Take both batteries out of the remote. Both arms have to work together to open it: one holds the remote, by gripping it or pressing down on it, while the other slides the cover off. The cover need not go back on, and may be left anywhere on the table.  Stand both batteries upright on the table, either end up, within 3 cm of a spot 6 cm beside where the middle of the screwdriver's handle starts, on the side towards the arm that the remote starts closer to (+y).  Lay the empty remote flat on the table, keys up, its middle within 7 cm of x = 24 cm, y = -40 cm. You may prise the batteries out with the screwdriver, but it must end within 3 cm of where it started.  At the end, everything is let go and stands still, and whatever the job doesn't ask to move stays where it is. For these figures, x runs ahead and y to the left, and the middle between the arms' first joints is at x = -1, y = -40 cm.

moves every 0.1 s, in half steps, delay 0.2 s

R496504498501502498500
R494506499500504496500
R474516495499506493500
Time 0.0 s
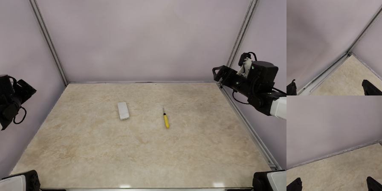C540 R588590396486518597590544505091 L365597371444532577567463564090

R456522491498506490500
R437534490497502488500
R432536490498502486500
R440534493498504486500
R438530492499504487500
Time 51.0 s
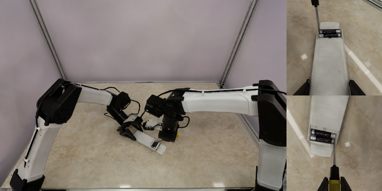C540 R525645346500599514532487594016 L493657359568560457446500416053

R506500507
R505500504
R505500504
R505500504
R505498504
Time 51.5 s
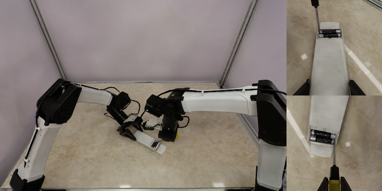C540 R524645346501599513532487594016 L493657359568560457446500416053

R505498504
R505498504
R505498504
R505500504505504498490
R505500504506504496490
R503502503509506495490
R501504503511506494490
R497506501514506493490
R496508500515504491490
R495512498515504491490
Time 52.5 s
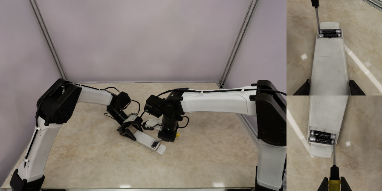C540 R524645346502599515533486593016 L493657359568560457446500416053

R493514497515504491490
R493516497512502492490
R492516494510502493490
R492518494507500494490
R493518495506500496490
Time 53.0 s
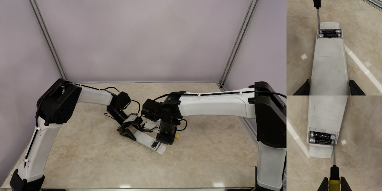C540 R524645345506598521533478592016 L493657359568560457446500416053

R493518495
R493516495
R495516496
R495516496
R493516495
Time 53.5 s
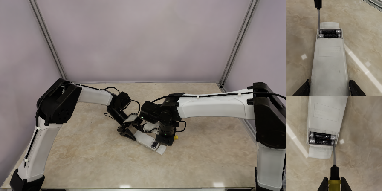C540 R523645345507597523533476591016 L493657359568560457446500416053

R495516496
R495516496
R495516496
R495516496
R493516495
R495516496
R495516496
R495516496
R492516492495496502490 L498502499
R490518489489494506490
R491516490480494511490 L497502501
R492516492470492518490
R497516497462492522490 L499502502
R499514497457492527490
R501512498457492527490 L499502502
R501512498457492527490 L500502504
R501512498460492526490 L500502504
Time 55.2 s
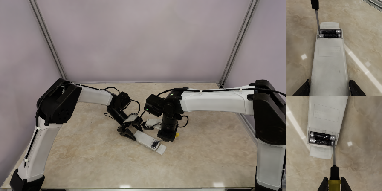C540 R524646347497600506535495594016 L493657359568560457446500416053

R501510498460492526490 L500504504
R501512498461492524490 L500504504
R501512498463492523490 L499504506
R500512496467492520490 L501504507504504500490
R500512496471492520490 L501504507505504498490
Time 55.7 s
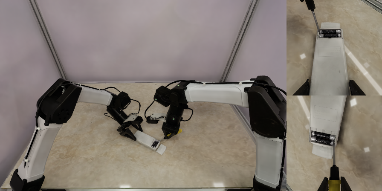C540 R526646350483598486535520592016 L493657359568559457448497415053

R499514497476492515490 L501504507505504498490
R499514497481494513490 L501504507505504498490
R499516497485494509490 L501504507505504498490
R498516499490494507490 L500504504
R498512499497496503490 L498504504
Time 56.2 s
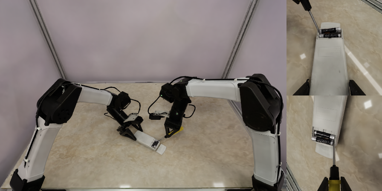C540 R527647351475593472532535588016 L493657359568559457447499415053

R497508501 L499504502
R501506498 L499504502
R503504497500496500490 L499504502
R508498497
R512494497 L499502502
R513490499 L497502501
R516486498
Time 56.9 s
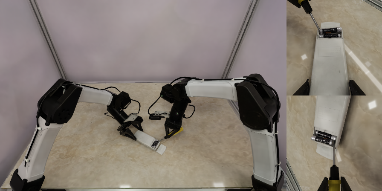C540 R527648351473592470531538587016 L494657359568559457446500416053

R518484499 L496502498
R520478500 L496502498
R522474501 L495500496
R522474501 L495500496
R522474501 L493500495
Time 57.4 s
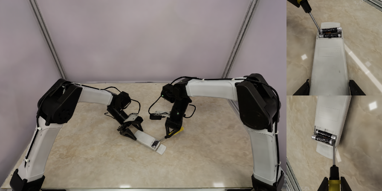C540 R528647351473591469530539587016 L494657359568559457446500416053

R519474502 L493500495
R517476501 L493500495
R517476501 L493500495
R515478500 L493500495
R515478500 L493500495
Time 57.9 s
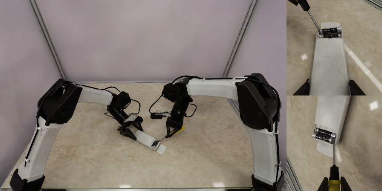C540 R528647351472591468530539587016 L494657359568559457446500416053

R513478499 L493500495
R512482499 L493500495
R507486499 L493500495
R495490498 L493500495
R470486489498498514490 L493500495
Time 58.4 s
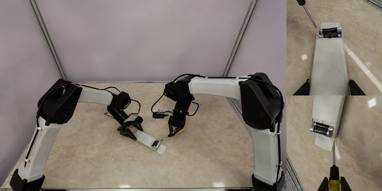C540 R534646353480594471533534588016 L494657359568559456446500416053

R463486486498498519490 L493500495
R464486488496498518490 L495500496
R466490487496498518490 L495500498
R471496487494498515490 L495500498
R480498491495500511490 L495500498
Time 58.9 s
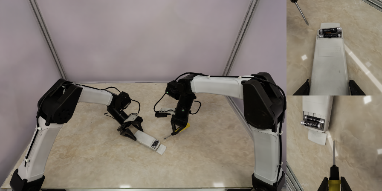C540 R534644353479594472533534588016 L494657359568559456446500416053

R490500493495500507490 L495500498
R497502497 L495500498
R502504496 L495500498
R503504497 L495500498
R505506498 L495500498
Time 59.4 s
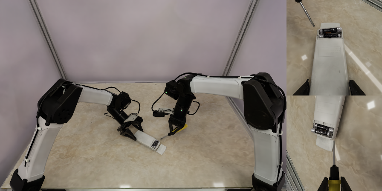C540 R531644352473592471531537588016 L494657359568559456446500416053

R505506498 L495500498
R504504500 L495500498
R502504501 L495500498
L495500498
L495500498
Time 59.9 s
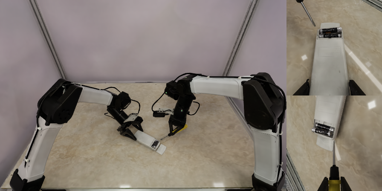C540 R531644352473592470531537587016 L494657359568559456446500416053

L495500498
L495500498
L495500498
L495500498
L495500498
L495500498
R507496510504504495490 L495500498
R512490516509508491490 L495500498
R516478533521516487490 L495500498
R516466549532524488490 L495500498
R510454557542532490490 L495500498
R505446559549536493490 L495500498
R502450555553540495490 L495500498
R500464548550540496490 L495500498
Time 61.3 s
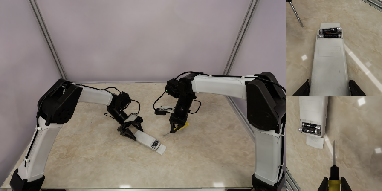C540 R534641358478597486542523588016 L494657359568559456446500416053

R500478548547544497490 L495500498
R498482554548544500490 L495500498
R496482557550546505490 L495500498
R495480561552548510490 L495500498
R492478562553548515490 L495500498
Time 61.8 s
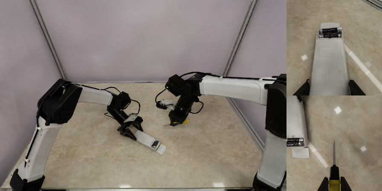C540 R534639363482598513560501580016 L494657359568559456446500416053

R491476566554548517490 L495500498
R488478567554548522490 L495500498
R485478568553548523490 L495500498
R485478568554548526490 L495500498
R483474569553550528490 L495500498
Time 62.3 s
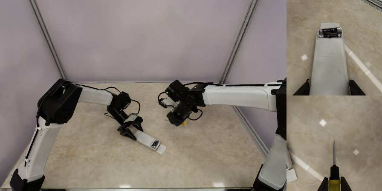C540 R534642368485591538576487563016 L494657359568559456446500416053

R484474570554550531490 L495500498
R484474572553550534490 L495500498
R484480572552548536490 L495500498
R484486572552548536490 L495500498
R484496570549548537490 L495500498
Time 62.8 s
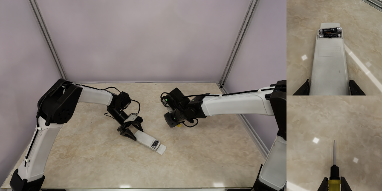C540 R533643376486578561590485540016 L494657359568559456446500416053

R486502566547548536490 L495500498
R486506566543544536490 L495500498
R485506568541540536490 L495500498
R490514561534532528490 L495500498
R496516553528526521490 L495500498
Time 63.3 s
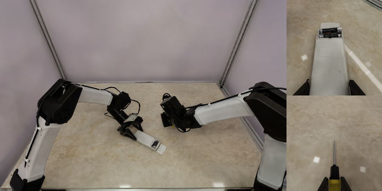C540 R530649385490563577598493518016 L494657359568559456446500416053

R502514545521520516490 L495500498
R503500538520516513490 L495500498
R505496533517514512490 L495500498
R509494530516514509490 L495500498
R511496529514514508490 L495500498
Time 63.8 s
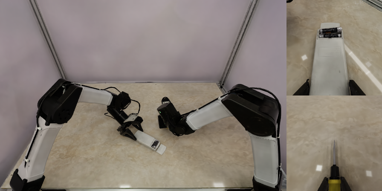C540 R528656389491558581599497513016 L494657359568559456446500416053

R514500528512514507490 L495500498
R515496526510514507490 L495500498
R515494526510514507490 L495500498
R514496524511514505490 L495500498
R512496523511512505490 L495500498
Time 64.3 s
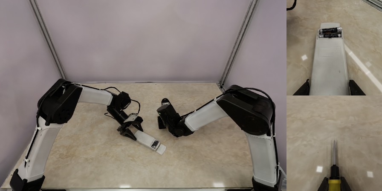C540 R528659390492558581599498512016 L494657359568559456446500416053

R513496521511512505490 L495500498
R513496519509512504490 L495500498
R513496519509512504490 L495500498
R514496517507512503490 L495500498
R514496517507512503490 L495500498
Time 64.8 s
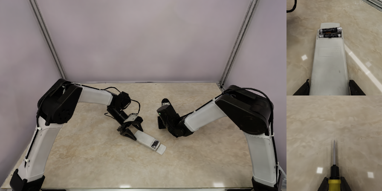C540 R528659391492557582599498511016 L494657359568559456446500416053

R514496517507510503490 L495500498
R512496516507510503490 L495500498
R510498511505508502490 L495500498
R506498507 L495500498
L495500498
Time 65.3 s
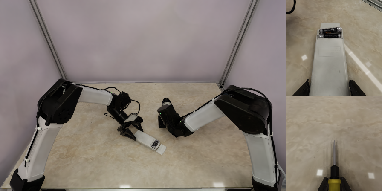C540 R529659392494554584600499507016 L494657359568559456446501416053

L495500498
L495500498
L495500498
L495500498
R498500499498498499514 L495500498
L495500498
L495500498
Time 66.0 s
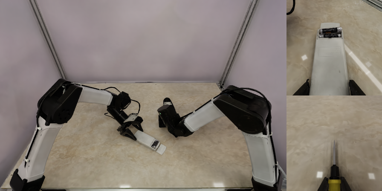C540 R530658393495553584600500506016 L494657359568559456446501416053

R498498499500498500490 L495500498
R496496500500498500490 L495500498
R496494500500498500493 L495500498
R496494500 L495500498
R496494500 L495500498
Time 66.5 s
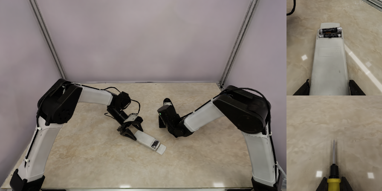C540 R530659393496554584600499505019 L494657359568559456446501416053

R496494500 L495500498
R496494500501498503508 L495500498
R496494500501498503508 L495500498
R497494501501498503506 L495500498
R497494501 L495500498
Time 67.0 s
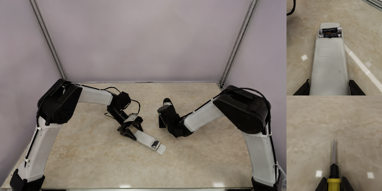C540 R530659393496554584600499506026 L494657359568559456446501416053

R497494501 L495500498
R499494502 L495500498
R503492499500500500500 L495500498
R506490496497502497500 L495500498
R509478484493502497505 L495500498
R512466473487502494505 L495500498
R508454451478500501500 L495500498
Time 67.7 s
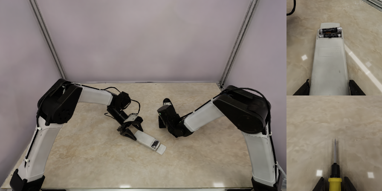C540 R530660392496556583600498506028 L494657359568559456446501416053

R503448434469498506500 L495500498
R499454423458500512500 L495500498
R493464416450500515500 L495500498
R491476413443502514500 L495500498
R494486410440504513500 L495500498
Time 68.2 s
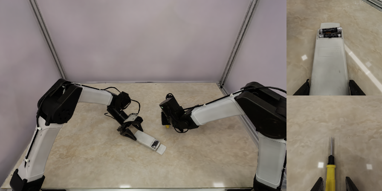C540 R531648385493567574600503507030 L494657359568559456446501416053

R497494409437508509500 L495500498
R495494408437510509500 L495500498
R495494408438512507500 L495500498
R495494408438514507500 L495500498
R495498408437518503500 L495500498
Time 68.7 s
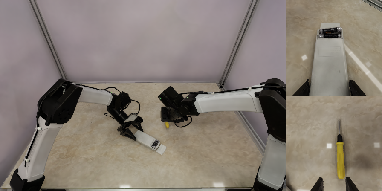C540 R528643375487585551599514501030 L494657359568559456446501416053

R494504410436520500500 L495500498
R493514412435522498496 L495500498
R494530410433522492500 L495500498
R497536409432524490500 L495500498
R496532411433526488500 L495500498
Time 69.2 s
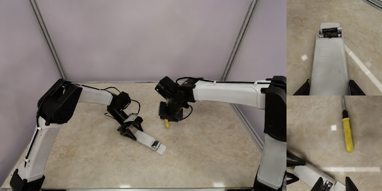C540 R524638366484595526597520486027 L494657359568559456446501416053

R492530414436526487500 L495500498
R492528415437528485500 L495500498
R489532421437528483500 L495500498
R487534424438530481500 L495500498
R485542434446526483500 L495500498
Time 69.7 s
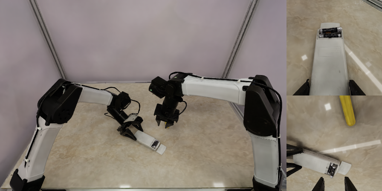C540 R519640358486599499594513468027 L494657359568559456446501416053

R486546442454522484500 L495500498
R490546449465516485500 L495500498
R495534456473512486500 L495500498
R497530462479508488500 L495500498
R500530465481506487500 L495500498
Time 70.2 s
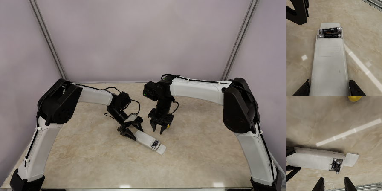C540 R514646354487597482590504456027 L494657359568559456446501416053

R501532468483504488500 L495500498
R501536468484504486500 L495500498
R501536468484502486500 L495500498
R500530470485502489500 L495500498
R502528470485502489500 L495500498
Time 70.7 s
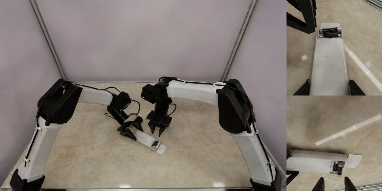C540 R513649353488597479589501455027 L494657359568559456446501416053

R505526469487502490500 L495500498
R506522472487502490500 L495500498
R506522472487502490500 L495500498
R507522470487502490500 L495500498
R507522470487502490500 L495500498
R507520470488502488500 L495500498
R508520471488502488500 L495500498
R507518475489502491500 L495500498
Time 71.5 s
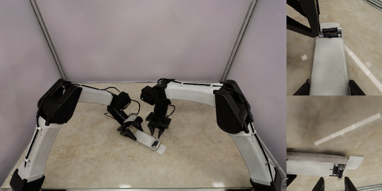C540 R513650352489597478589500455027 L494657359568559456446501416053

R507510479492502492500 L495500498
R507502488495502496500 L495500498
R508500492 L495500498
R506500496 L495500498
R505500498 L495500498
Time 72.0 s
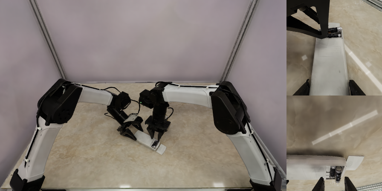C540 R513653349492596474589495454027 L494657359568559456446501416053

R505500498 L495500498
R504500500 L495500498
L495500498
L495500498
L495500498
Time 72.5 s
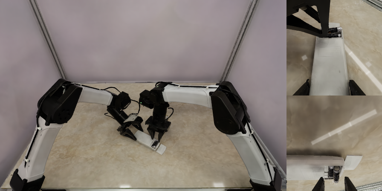C540 R513653349493596473588494454027 L494657359568559456446501416053

L495500498
L495500498
L495500498
R498498504 L495500498
R497500503 L495500498
R497504503 L495500498
R497508501 L495500498
R498514499501500503495 L495500498
R499516497501500503495 L495500498
R497516501 L495500498
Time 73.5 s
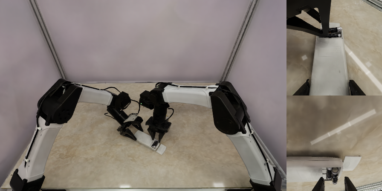C540 R514654348494596472588493454026 L494657359568559456446501416053

R494510504505500504500 L495500498
R491508505505500504500 L495500498
R494510504 L495500498
R494510504 L495500498
R495512502 L495500498
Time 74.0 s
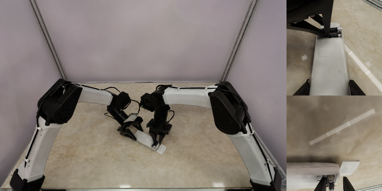C540 R515656348494596472588492454023 L494657359568559456446501416053

R494512504 L495500498
R495512502 L495500498
R495510502 L495500498
R497510501 L495500498
R497510503 L495500498
R497510503 L495500498
R497510501 L495500498
R497510501 L495500498
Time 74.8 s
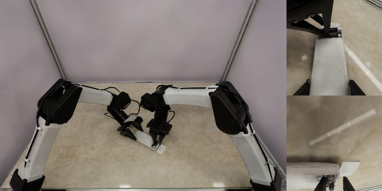C540 R515656348493596472588493454023 L494657359568559456446501416053

R497510501 L495500498
R497510501 L495500498
R497510501 L495500498
R497510501 L495500498
R497508501 L495500498
R497508501 L495500498
R497508501 L495500498
R495508502498500499495 L495500498
R494508504498500499495 L495500498
R494508504499500497495 L495500498
R494506504 L495500498
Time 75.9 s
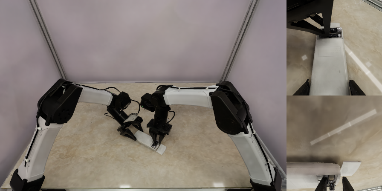C540 R515656348492596473588494454019 L494657359568559456446501416053

R494506504499500497495 L495500498
R497506503499500497493 L495500498
R497506503499500497493 L495500498
R497506501499500497495 L495500498
R499506502499500497495 L495500498
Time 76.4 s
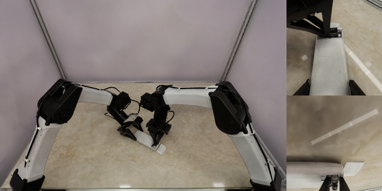C540 R514656348491596473588495454010 L494657359568559456446501416053

R499506502499500497495 L495500498
R500506500499500497495 L495500498
R500506500499500497495 L495500498
R500506500501500498506 L495500498
R500506500 L495500498
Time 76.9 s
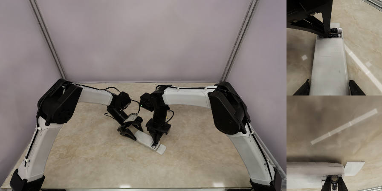C540 R514656348492596472588494454009 L494657359568559456446501416053

R500506500 L495500498
R500506500 L495500498
R503502499 L495500498
R505498498499500497500 L495500498
R506490496 L495500498
R507482494 L495500498
R506474496 L495500498
R503466497 L495500498
R503464499 L495500498
R503462499501500503500 L495500498
R503462499 L495500498
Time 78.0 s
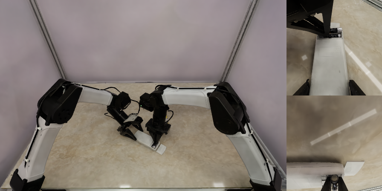C540 R514656348493596472588493454009 L494657359568559456446501416053

R503462499 L495500498
R503464499 L495500498
R503464499 L495500498
R503464499 L495500498
R503462499 L495500498
R503464499 L495500498
R503464499 L495500498
R500466500 L495500498
R497470503 L495500498
